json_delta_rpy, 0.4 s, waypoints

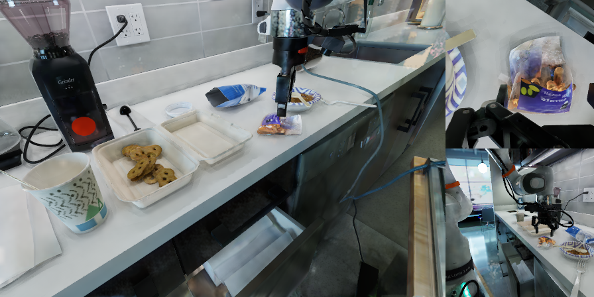R 431 -51 62, 1 0 -100, -26 97 0, 83. Camera 242 450 303, 52 -65 -56, -81 -58 -8

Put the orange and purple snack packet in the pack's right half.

{"arm": {"position": {"x": -0.5, "y": 0.0, "z": -48.5}, "rotation": {"roll": 0.6, "pitch": 0.3, "yaw": -0.2}}}
